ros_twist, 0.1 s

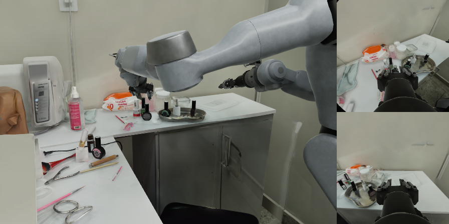R 526 -115 130, 89 -26 -37, -28 -96 0, 34. L 670 207 103, 51 -57 -64, -75 -67 0, 34. Camera -255 902 438, 71 -63 -32, -66 -75 0

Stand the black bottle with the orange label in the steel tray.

right_twist: {linear: {x: 0.000, y: 0.000, z: 0.000}, angular: {x: 0.00, y: 0.00, z: 0.00}}
right_gripper: {position: 0.035}
left_twist: {linear: {x: 0.049, y: -0.048, z: -0.091}, angular: {x: 0.00, y: 0.00, z: 0.00}}
left_gripper: {position: 0.035}
